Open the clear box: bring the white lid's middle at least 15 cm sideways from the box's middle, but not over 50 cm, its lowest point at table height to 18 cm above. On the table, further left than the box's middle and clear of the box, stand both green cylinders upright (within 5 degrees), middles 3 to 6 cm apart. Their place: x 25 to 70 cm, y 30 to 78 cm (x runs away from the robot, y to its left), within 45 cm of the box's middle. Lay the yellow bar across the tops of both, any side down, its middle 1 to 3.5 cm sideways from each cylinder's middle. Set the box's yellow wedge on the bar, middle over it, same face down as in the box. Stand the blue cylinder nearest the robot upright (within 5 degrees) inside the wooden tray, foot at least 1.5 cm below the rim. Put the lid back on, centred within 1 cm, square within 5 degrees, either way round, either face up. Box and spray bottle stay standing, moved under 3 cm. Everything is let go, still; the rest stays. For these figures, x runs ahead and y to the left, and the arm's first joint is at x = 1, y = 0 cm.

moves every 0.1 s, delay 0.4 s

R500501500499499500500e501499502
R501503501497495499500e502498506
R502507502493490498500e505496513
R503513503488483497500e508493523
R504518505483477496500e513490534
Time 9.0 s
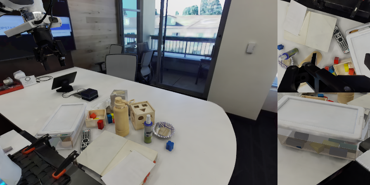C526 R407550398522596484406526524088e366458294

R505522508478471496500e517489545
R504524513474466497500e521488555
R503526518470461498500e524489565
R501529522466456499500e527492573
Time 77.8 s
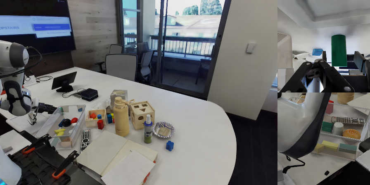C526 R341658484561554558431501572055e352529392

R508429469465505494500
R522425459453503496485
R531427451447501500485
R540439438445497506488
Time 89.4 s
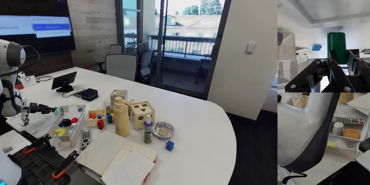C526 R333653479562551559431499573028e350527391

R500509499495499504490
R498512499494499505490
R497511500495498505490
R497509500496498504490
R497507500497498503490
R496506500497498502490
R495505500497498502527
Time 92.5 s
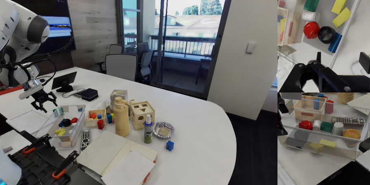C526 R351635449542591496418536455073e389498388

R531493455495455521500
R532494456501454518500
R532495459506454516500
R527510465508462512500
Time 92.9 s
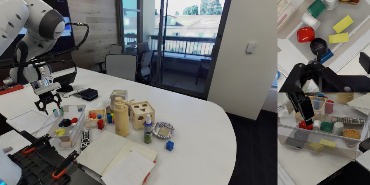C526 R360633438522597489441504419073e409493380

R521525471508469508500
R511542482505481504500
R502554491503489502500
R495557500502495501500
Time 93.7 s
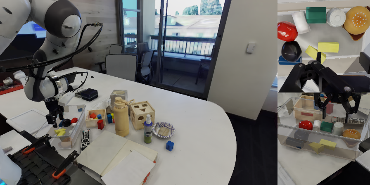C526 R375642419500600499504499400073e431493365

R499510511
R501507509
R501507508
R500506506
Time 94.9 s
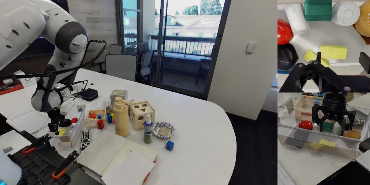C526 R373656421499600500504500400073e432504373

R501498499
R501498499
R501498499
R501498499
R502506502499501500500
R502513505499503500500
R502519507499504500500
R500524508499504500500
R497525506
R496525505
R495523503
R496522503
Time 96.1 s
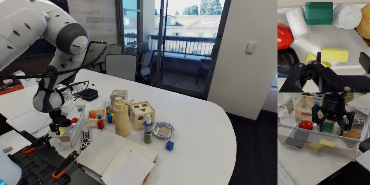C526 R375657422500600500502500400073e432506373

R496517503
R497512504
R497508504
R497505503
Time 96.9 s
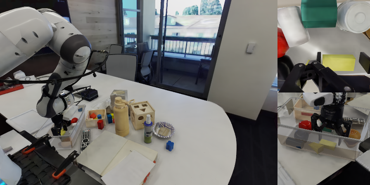C526 R374665423499600499500499400073e432513376

R499502501500500500460
R500502500500501500460
R500502500500500500460
R500502500500500500460
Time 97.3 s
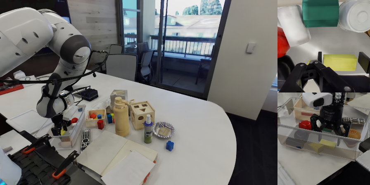C526 R374666423499600500500500400065e432514377

R501496500
R502490499
R503484499
R504479498
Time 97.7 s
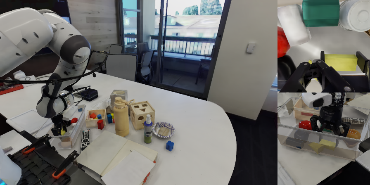C526 R374666423499600500500500400061e432513377

R506466498
R507454497
R509438493
R510427489
R512417485498498498490
R514412481498498497490
R505421493496504496490
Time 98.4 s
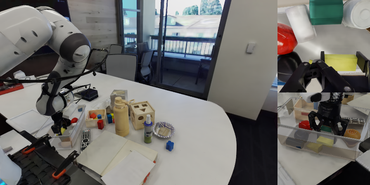C526 R373661426498600501499501400061e432510375

R497434505494511495490
R482457526491519495490
R467475544490526496490e473506529
R458491560490530496490
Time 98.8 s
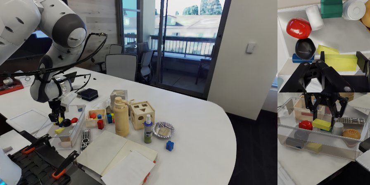C526 R372641429494600503496503400061e432497368

R450501569491532497490
R447512572493532498490
R448521573494532498490
R453531569497530499490
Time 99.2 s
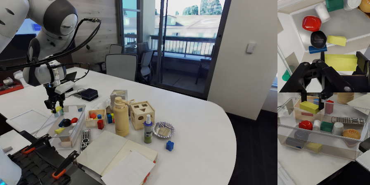C526 R367627440497600500476499403061e426490368

R457537567499527499490
R468542551499521500490
R478543538499516500490
R490542522498510500490
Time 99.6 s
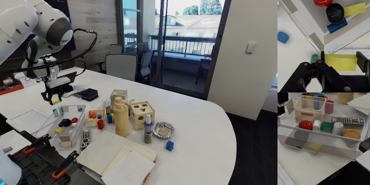C526 R351628463499600500447499415061e413500382

R498538513498506500490
R502524508498503500490
R502510506
R501499505
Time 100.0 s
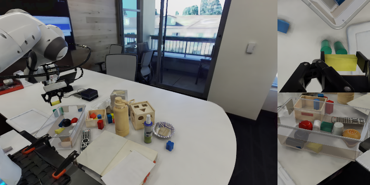C526 R340641477499600502430501428061e401515393

R501493504
R501491503
R500492500
R500493498
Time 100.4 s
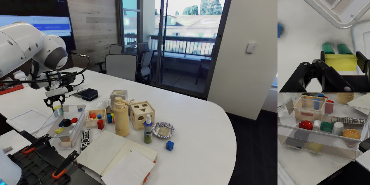C526 R340651479499600500427499431061e398524395

R501495496
R503496496
R504497496
R503497496
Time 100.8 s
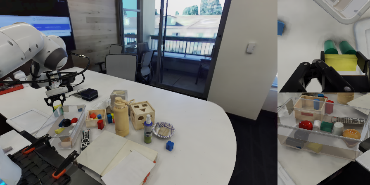C526 R339650481499600501427500432061e397524395

R502498497
R501499497
R500499496
R499500496
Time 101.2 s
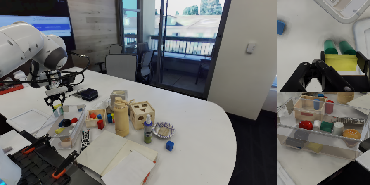C526 R340649481499600501427500431061e397524395

R499500497
R500500497
hold
hold
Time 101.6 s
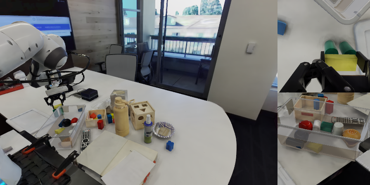C526 R340649481500600500428500431061e397523395

hold
hold
hold
hold
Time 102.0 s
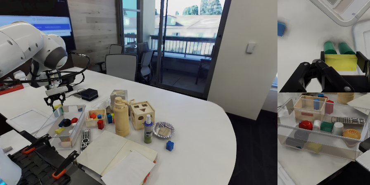C526 R340649480500600500428499431061e398523395

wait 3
R499503500501502500490
R498506498501504501490
R498508497502506501490
R498510496502507501490
R499509498502506501490
R500507500502504500490
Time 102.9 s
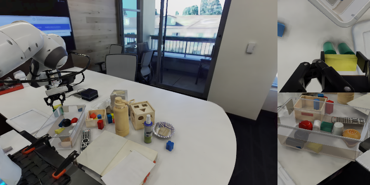C526 R340649479500600499428499431061e398523395

R501505502502503500490
R501504503502503500490
R500504503503503500518
R500504503503502500518
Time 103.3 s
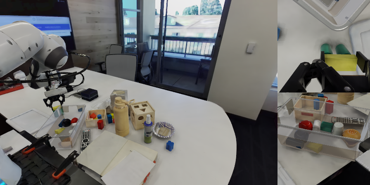C526 R339650478499600499425498434061e398523395

R501504502502501500518
R501502502502501499512
R501491502
R500481501
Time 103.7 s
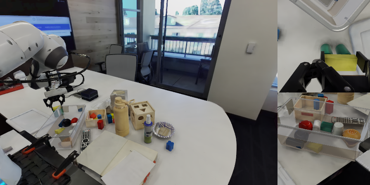C526 R339651478498600500424498435064e398523395

R503466497499504500500
R506453492496509500500
R518446476490523502460
R530443460484536503460
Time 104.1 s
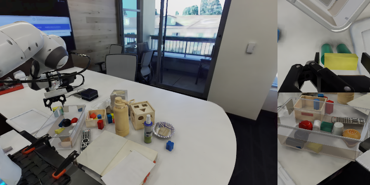C526 R339651478498600501423499436079e399522395

R540448445479545503462
R546454436477549502472
R548466429475550501482
R547476426474551500492
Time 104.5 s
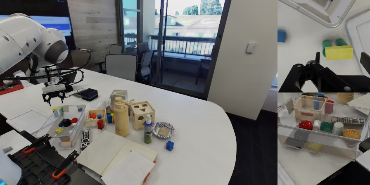C526 R341640478496600500415496448071e402516392

R543491427474549500500
R539502430474548499500
R523521444480535500500
R510536458485523500500
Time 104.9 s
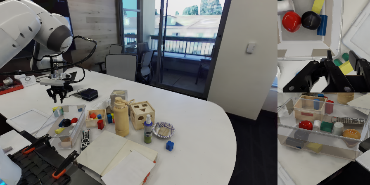C526 R355629463489598483401488498037e412504385

R494546472492512501500
R482553483496506502500
R479553490498502503500
R481552494
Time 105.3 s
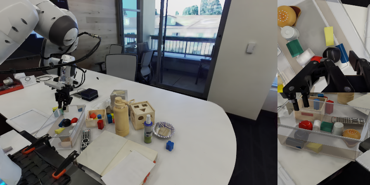C526 R370632445480593469410495544037e421499378

R485536500
R489521506
R492510511
R494504512
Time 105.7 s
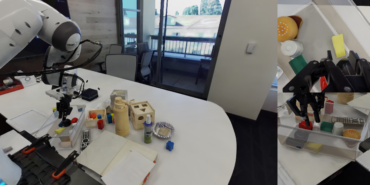C526 R369646437477591466414498551037e422504380

R494503510
R494502505
R496502500
R498500498
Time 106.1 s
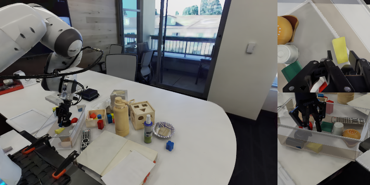C526 R367653436476591466414497552037e422509383

R501499497
R502498497
R502497498
R501498498
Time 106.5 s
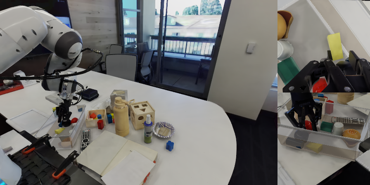C526 R366654438476591467414496551037e421511384

R501498498
R501499498
R501499498
hold
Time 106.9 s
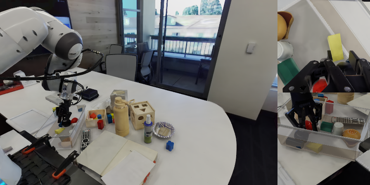C526 R365654438476591466414496551037e421512384

R500499498
R499499498
R499499498
R501501499498493504505
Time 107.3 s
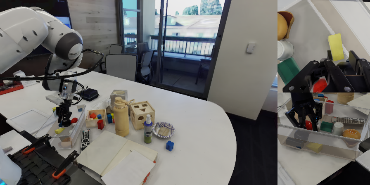C526 R366654438476591466414496551037e421512384

R503502500495485509505
R502508502494482511500
R500514506494483513500
R495521505496489510500
R490526503497495507500
R489526501498499504500
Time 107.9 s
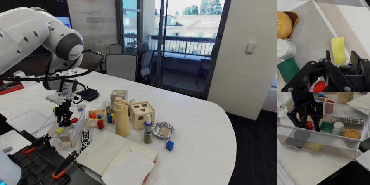C526 R367653436477589461409495542042e422513384

R490524501
R493522502
R495522504
R497518506
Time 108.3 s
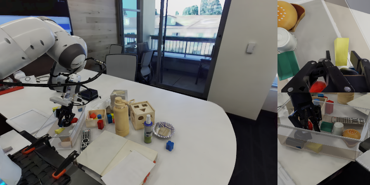C526 R367657435474585455406488531042e423520385

R499514507
R499511508
R499509508
R499508507
